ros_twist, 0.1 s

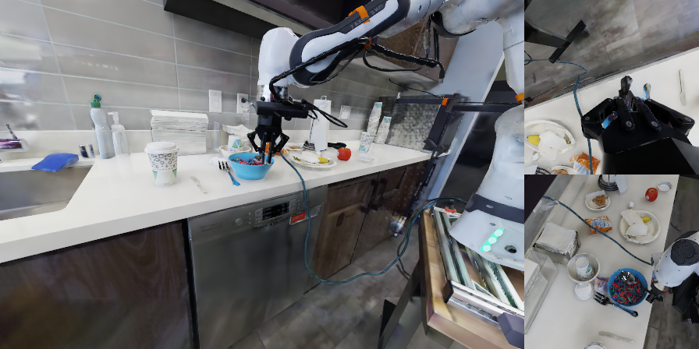R 584 286 93, 0 -1 -100, 64 77 -1, 17. Camera 249 741 259, 57 -74 -36, -77 -63 8

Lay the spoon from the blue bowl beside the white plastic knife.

twist: {linear: {x: 0.013, y: 0.062, z: 0.160}, angular: {x: -0.15, y: -0.21, z: 0.13}}
gripper: {position: 0.000}
